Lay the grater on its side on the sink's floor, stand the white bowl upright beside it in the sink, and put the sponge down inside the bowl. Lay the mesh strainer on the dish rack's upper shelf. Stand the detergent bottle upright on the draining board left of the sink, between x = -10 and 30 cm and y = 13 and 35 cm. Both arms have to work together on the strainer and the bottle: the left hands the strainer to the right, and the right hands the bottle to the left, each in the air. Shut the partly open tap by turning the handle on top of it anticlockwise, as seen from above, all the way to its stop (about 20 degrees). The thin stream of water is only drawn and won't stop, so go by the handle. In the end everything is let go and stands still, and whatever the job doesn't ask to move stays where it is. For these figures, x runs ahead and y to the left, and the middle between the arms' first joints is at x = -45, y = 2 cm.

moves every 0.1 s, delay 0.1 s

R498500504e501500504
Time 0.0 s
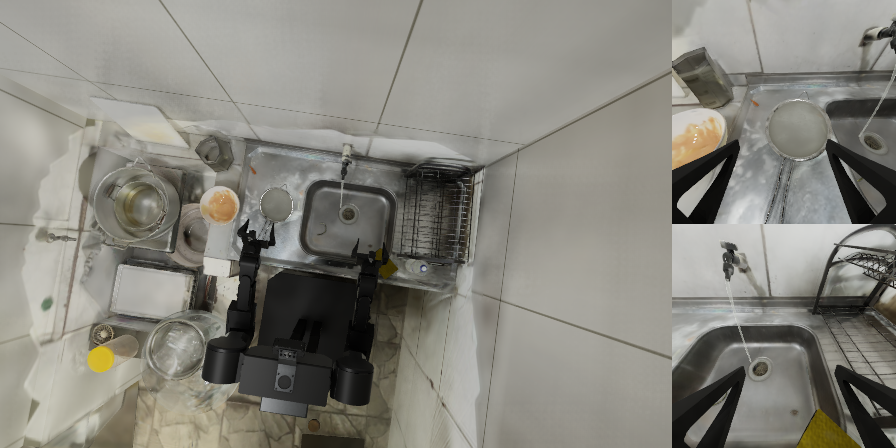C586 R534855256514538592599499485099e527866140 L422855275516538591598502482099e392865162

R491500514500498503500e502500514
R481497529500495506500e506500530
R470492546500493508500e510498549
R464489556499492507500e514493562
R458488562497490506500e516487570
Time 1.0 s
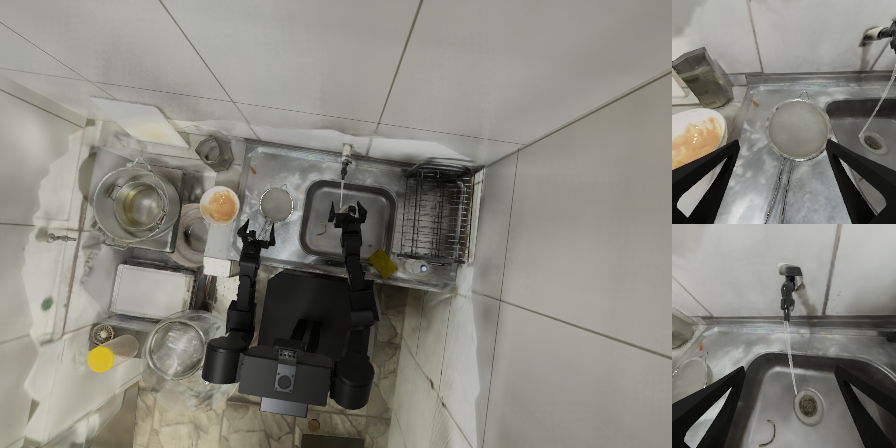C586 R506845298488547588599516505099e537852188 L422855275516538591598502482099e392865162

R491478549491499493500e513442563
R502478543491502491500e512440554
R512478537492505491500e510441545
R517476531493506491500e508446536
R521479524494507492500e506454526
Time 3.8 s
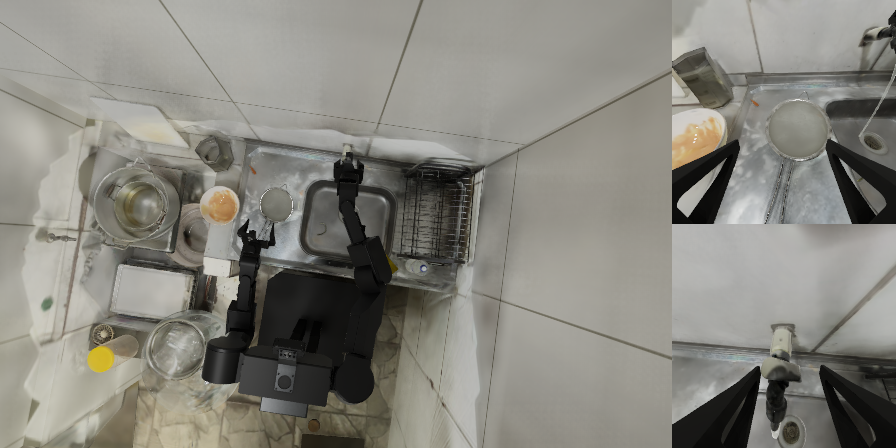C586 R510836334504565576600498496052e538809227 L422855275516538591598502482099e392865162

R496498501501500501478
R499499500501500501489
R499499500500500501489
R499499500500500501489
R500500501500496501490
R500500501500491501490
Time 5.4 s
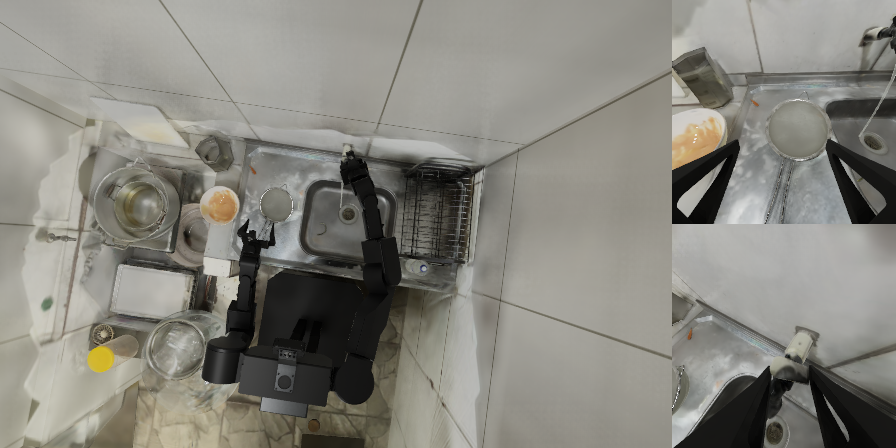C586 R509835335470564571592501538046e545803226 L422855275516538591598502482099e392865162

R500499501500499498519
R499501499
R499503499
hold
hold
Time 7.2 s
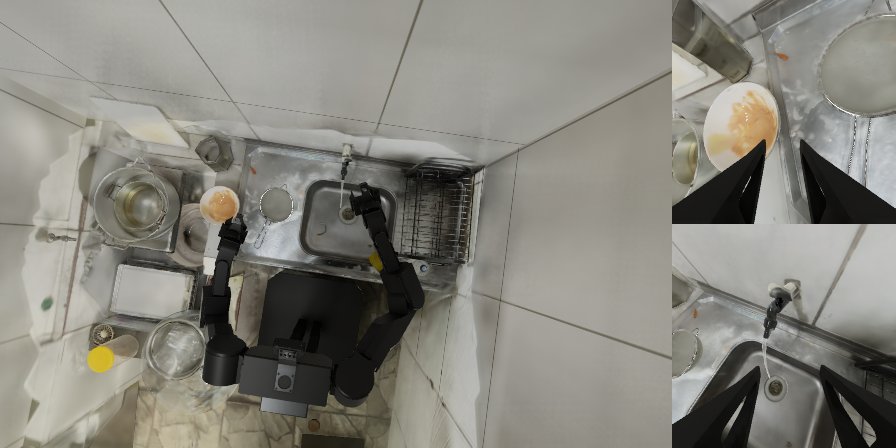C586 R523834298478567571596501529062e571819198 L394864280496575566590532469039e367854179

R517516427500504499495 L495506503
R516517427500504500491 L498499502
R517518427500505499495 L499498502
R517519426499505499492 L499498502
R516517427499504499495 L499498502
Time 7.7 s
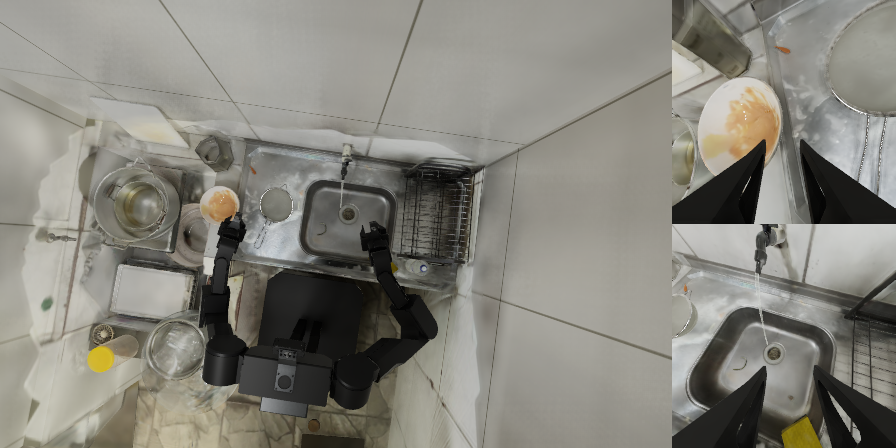C586 R532843268486569571598500519051e583825173 L394866280496576565590531469039e367854179

R516515431499504499492 L499498502
R516515434499504499495 L499498502e495496503
R512511449499503500495 L499498502e494496503
R508508462498502500500 L498499501
R503501482 L502501500
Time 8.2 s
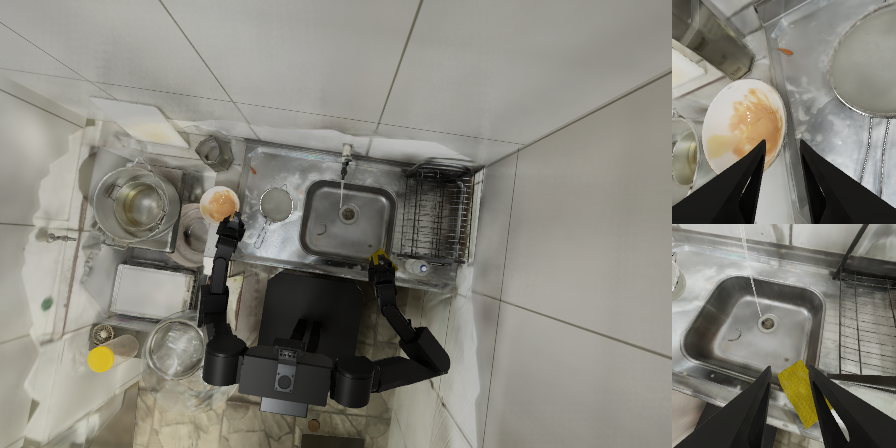C586 R540851240492571570599500512040e591820147 L393865281495576565590532470039e366853179

R500499491 L503502499
R500499496 L502502500
R500499497
R501499497
R501499497
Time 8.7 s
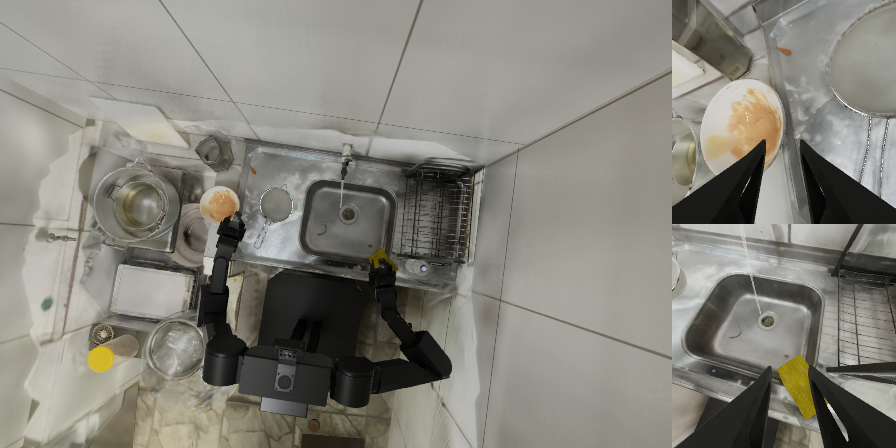C586 R540851237492570570599500511040e591819144 L393866280495576565590532469039e366853180

R500501497
R500501498
hold
hold
L499506506
L498513512
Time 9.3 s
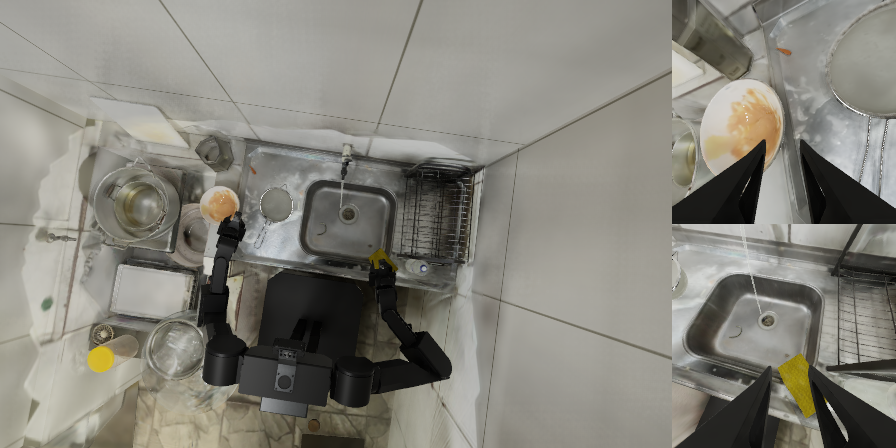C586 R540851237492571570599500511040e591819144 L394866281496575566590531469039e366853180

L496519516
L496522516
L498521513
L499519510
L501512505
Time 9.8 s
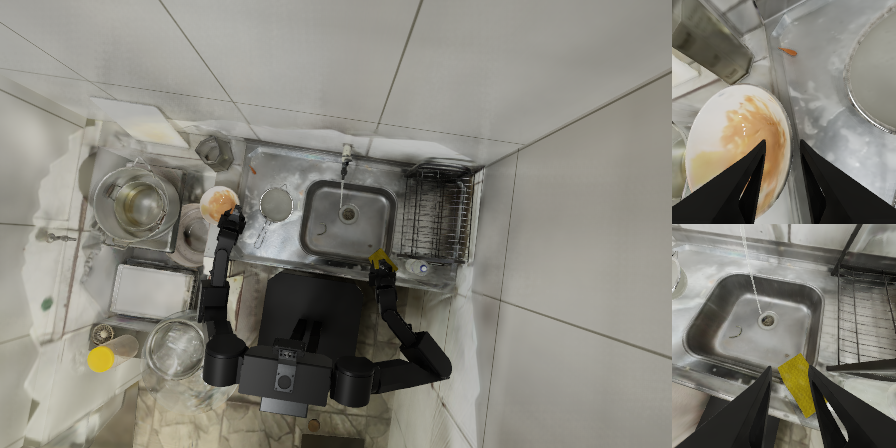C586 R540851237492571570599500511040e591819143 L391873289495575566590532470039e366852184

L503507501
L505503499499500499461
L505502499500500499461
L505502500500500499476
L503502499499500500493
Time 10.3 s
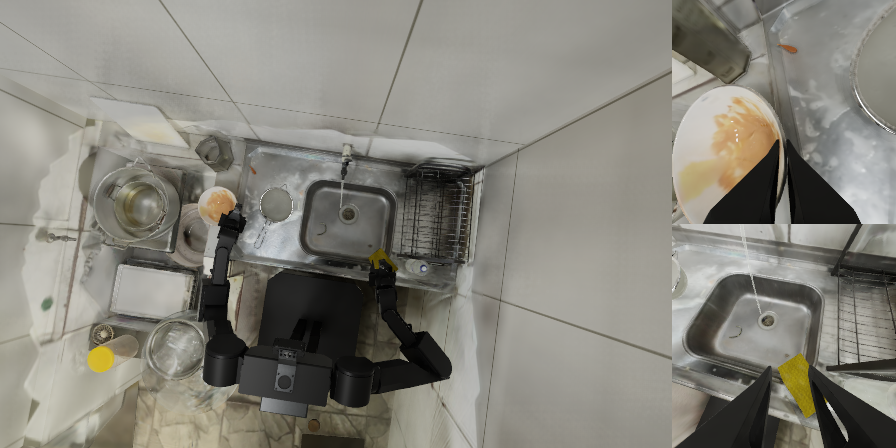C586 R540851237492571570599500511040e591819143 L391875289495576565590531470008e367852185

L503502499500500500493
L503501500500500499493
L502502499
L501501499
L501502499
L501502499
L501502499
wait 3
L501488500
L501476500
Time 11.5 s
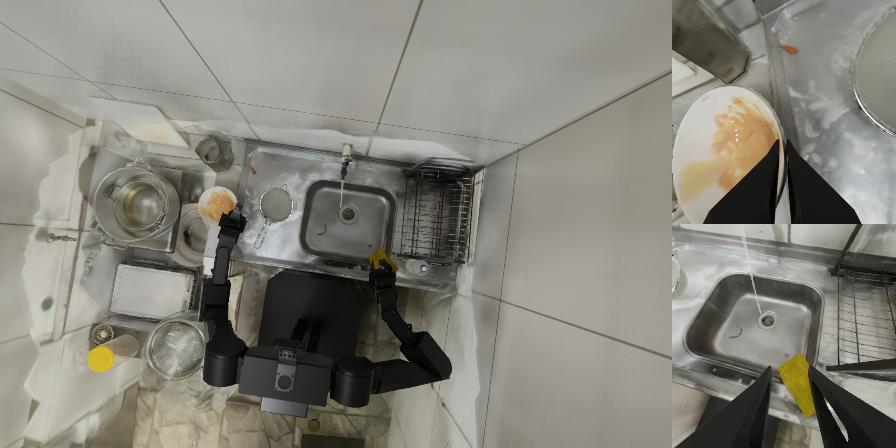C586 R540851237492571570599500511040e591819143 L392875289495576564590531470008e368852186

L511460499502502500493
L521447499504503501493
L541437499507505500493
L556434499509507500493
L567444494508510499493
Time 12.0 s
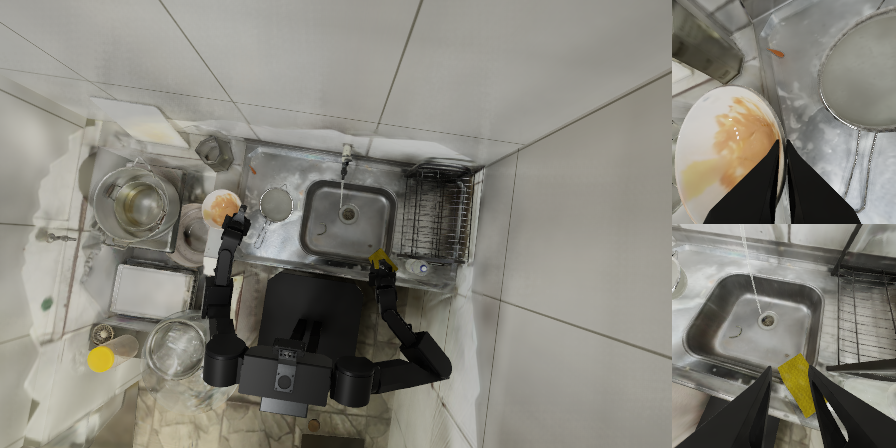C586 R540851237492571570599500511040e591819143 L402864284496580559589529466008e371853189

L566454492507511500493
L564463492507511500493e521499523
L565469493507513499493e521498524
L566477492506515501493
L566482492505514500493
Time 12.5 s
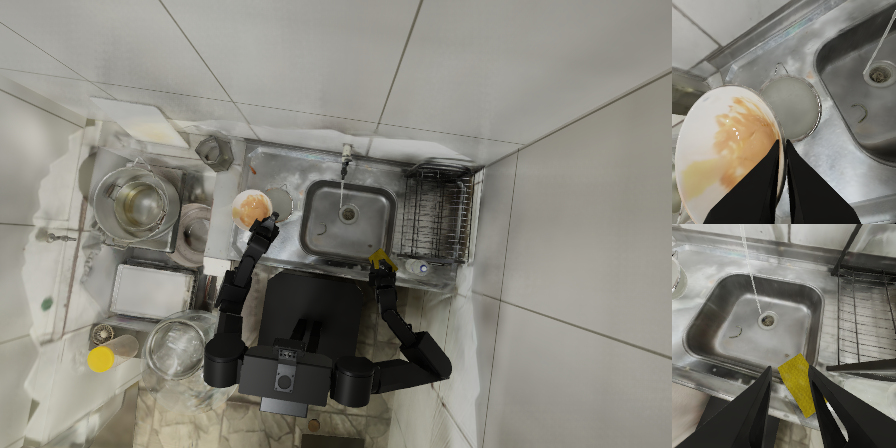C586 R540851237492571570599500511040e591819143 L435853279509579561582529451008e385855198

L568484491504515500493
L566487493504515500493
L564494497504515500493
L564501500504515500493
L559515505503514501493
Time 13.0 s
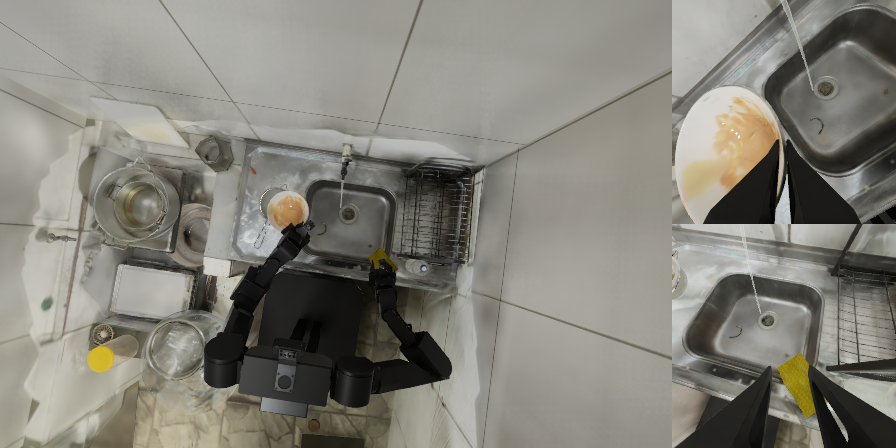C586 R540851237492571570599500511040e591819143 L472853273528577557565529430008e402856205

L555525511502513501493e520490520
L546537516501511502493e515488521
L541542520502510502493
L531544519501508502493
L522544517501506502493
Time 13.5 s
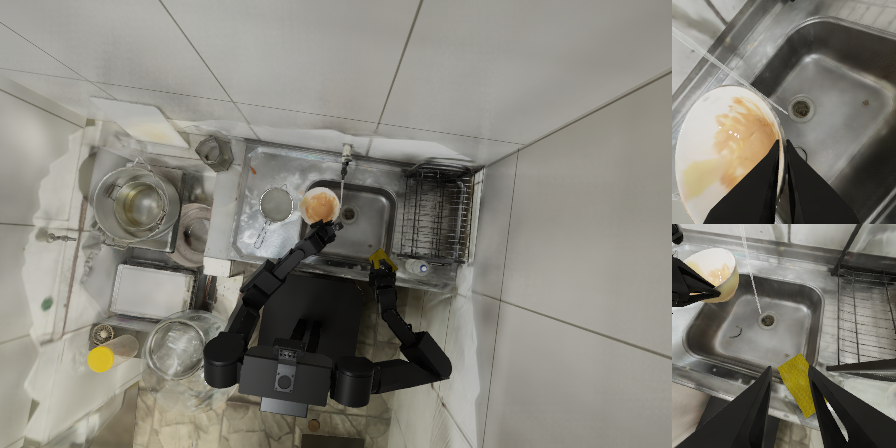C586 R540851237492571570599500511040e591819143 L498873277540576550550528418008e412853211

L509542516502502502493
L500541515
L498530512
L497521510e500493509
L499504509e498493510
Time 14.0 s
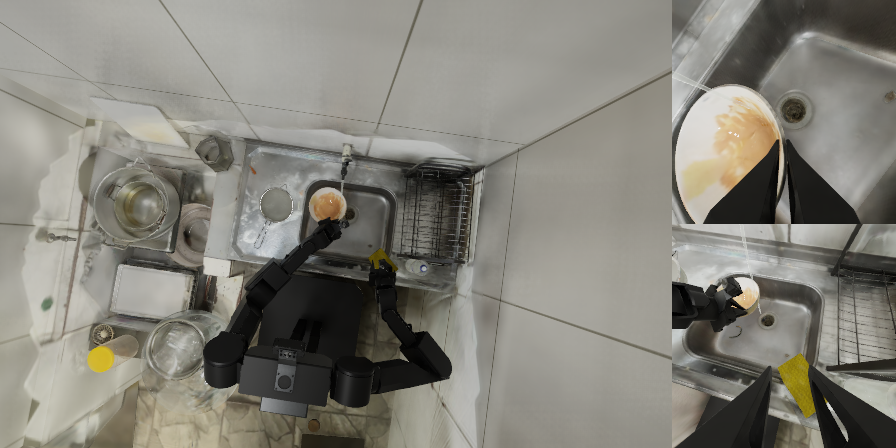C586 R540851237492571570599500511040e591819143 L501895279540578549548528417008e417852212

L499493510503501501493
L496486514504500500493
L495484515504500499493
L495486513504500499493
L496487512504500499493
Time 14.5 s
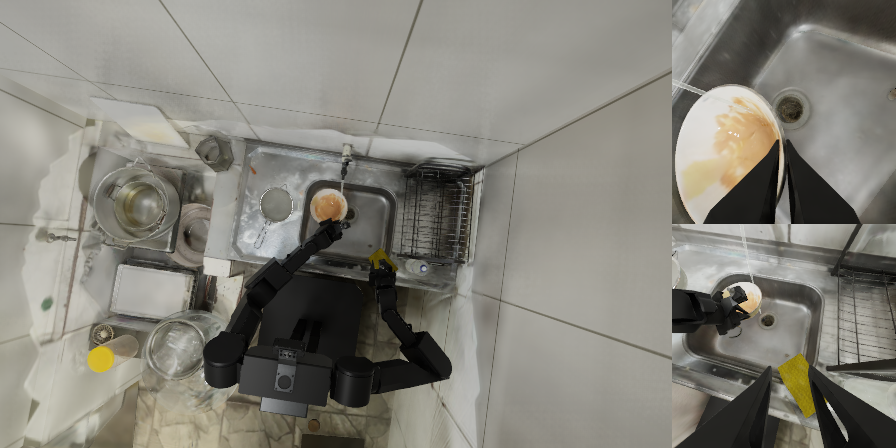C586 R540851237492571570599500511040e591819143 L502896279540578548546528416008e417851214

L497487511504500499493
L498490507
L500495502
hold
hold
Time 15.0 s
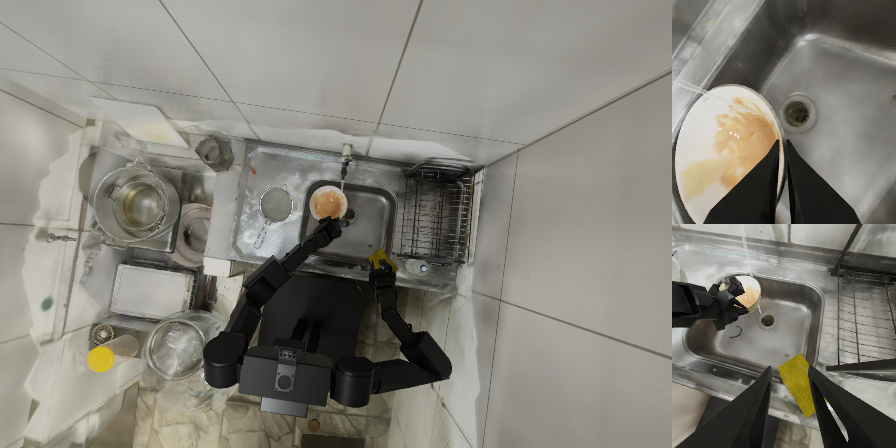C586 R540851237492571570599500511040e591819143 L501892281541576550546530417008e416850215

hold
L500513500499500503493
L500524501498500505493
L498531501497499506493
L501529499497500505493
L506520498499501503493
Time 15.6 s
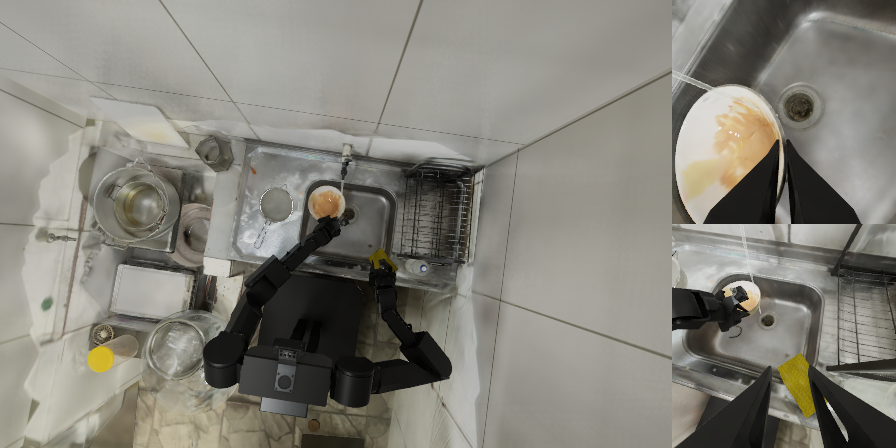C586 R540851237492571570599500511040e591819143 L499900283537579549546531417008e417849216

L507515499
L504510498
L501509496
L500508495498500502527e501498503
L501508495498500501527
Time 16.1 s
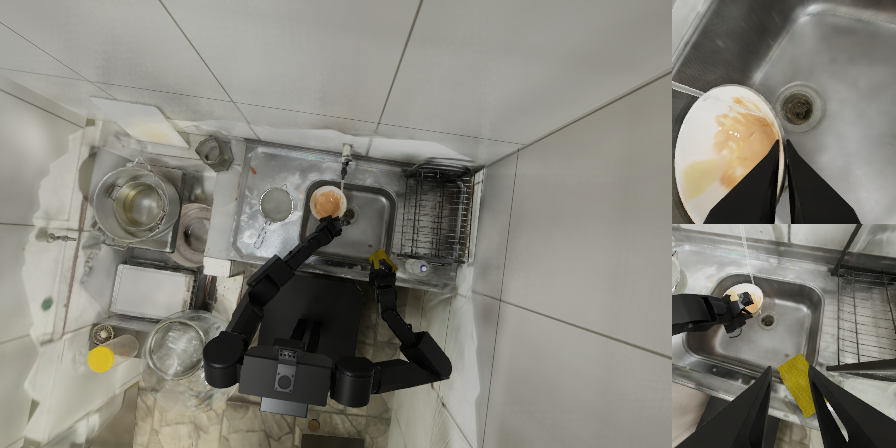C586 R540851237492571570599500511040e591819143 L501903283537578550545532417011e420849216

L499508496498501502522
L497510496
L495510496
L497508497
L498505497
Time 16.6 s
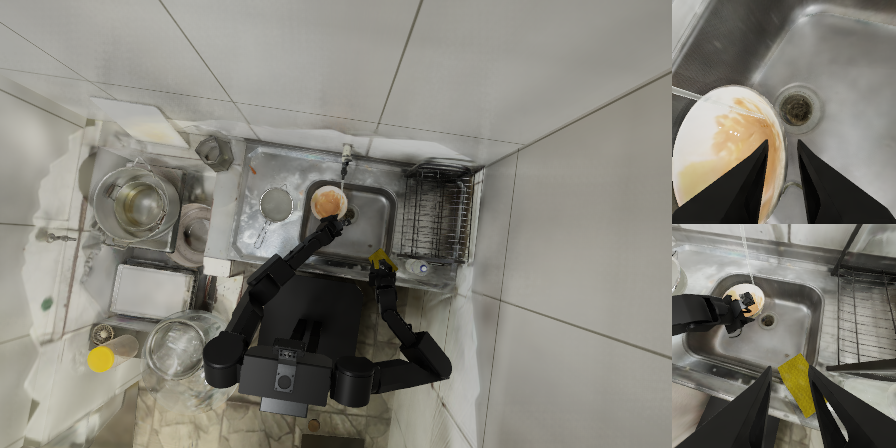C586 R540851237492571570599500511040e591819143 L502903283537579550545532417033e420848217

L499504497
L500502498
L500501498
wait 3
L496489493
L491478487
L486462484501499495506
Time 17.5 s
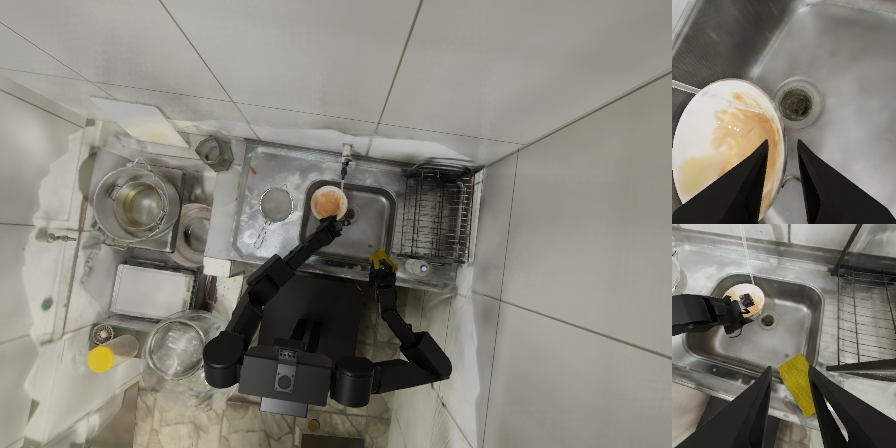C586 R540851237492571570599500511040e591819143 L499901281534580549544532416033e417849216

L480456485501498492506
L472445497501494486522
L466436509501491482519
L462432516502490480530
L460433516502490480520
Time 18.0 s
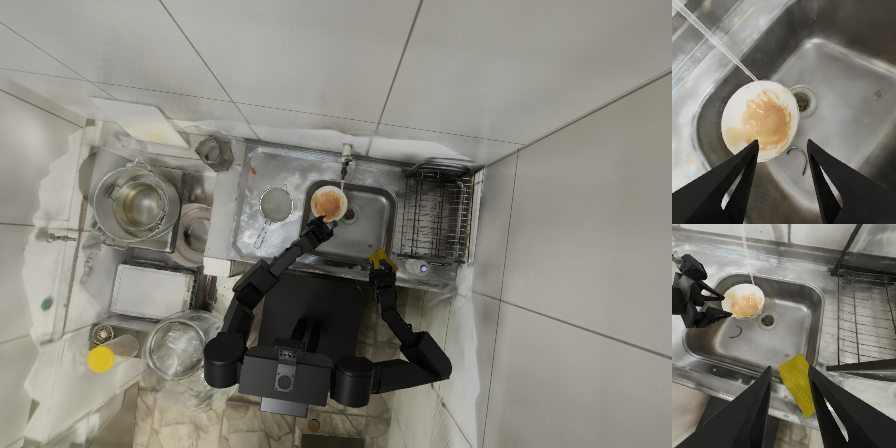C586 R540851237492571570599500511040e591819143 L487876280546572551558519421064e402853210

L454441515502488482532
L449447517502487483522
L440461520504485486516
L433471524505484489506
L429488523505484493500
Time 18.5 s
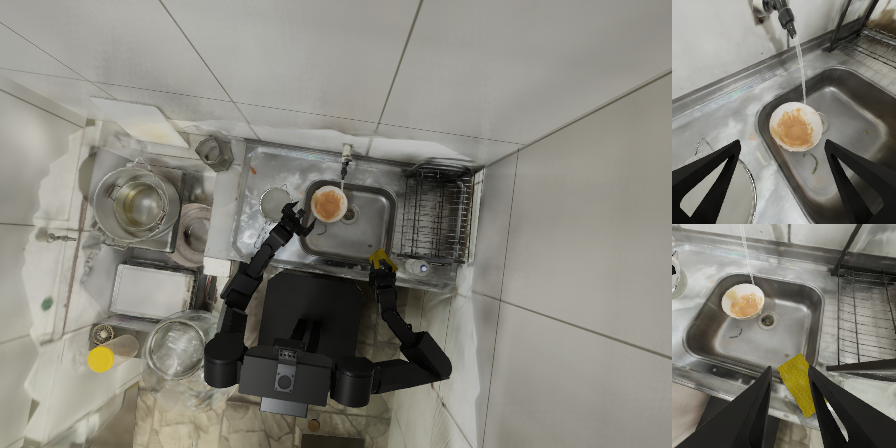C586 R540851237492571570599500511040e591819143 L463853289552557564577503436099e388853204

L427497524507483496500
L427505523506483498500
L427509523505483498500
L426510526505483498500
L424513526505482499500
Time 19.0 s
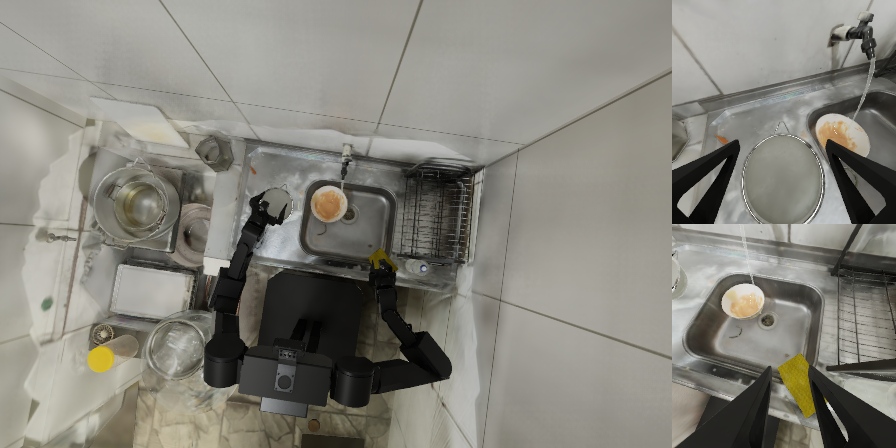C586 R540851237492571570599500511040e591819143 L434851300538544581590503456099e377853197

L423514525504482499500
L425514523504482499500
L424513524504482499500
L424513524504483499500
L423511525505482498500
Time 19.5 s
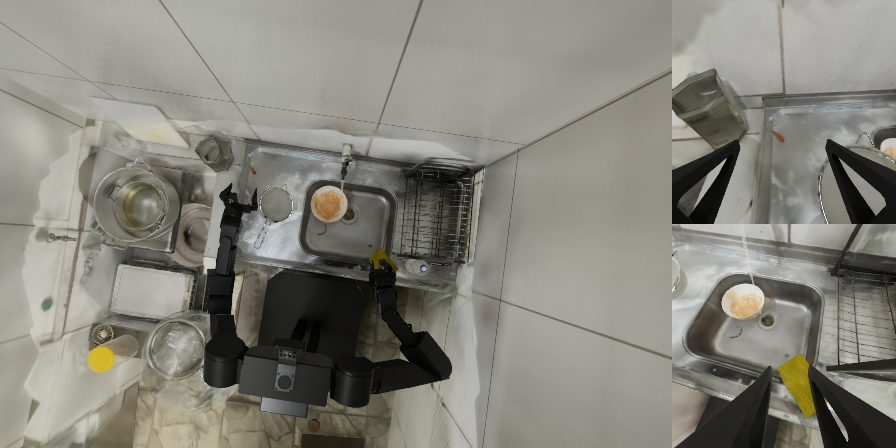C586 R540851237492571570599500511040e591819143 L401855313515534593598503483099e372851195

L422507527505482498500e497493512
L437503528505486498500
L448503528504488498500
L470507525501493499500
L482507525499496500500
